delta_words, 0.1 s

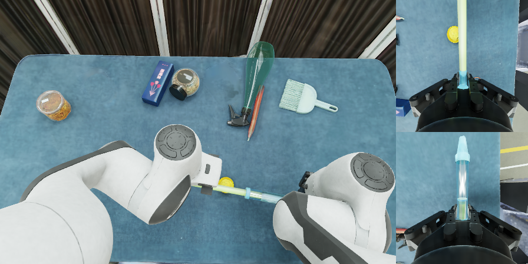R 280 753 90, -1 100 -3, -18 -3 -98, 26. L -31 758 148, 1 100 -1, -20 0 -98, 18. Camera 844, 1 93 36, 100 -1 0

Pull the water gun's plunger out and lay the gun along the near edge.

R right 47 up 2 near 30 tipaway 2 ccw 3 close 26 L right 14 up 4 near 44 ccw 4 tipleft 1 close 18
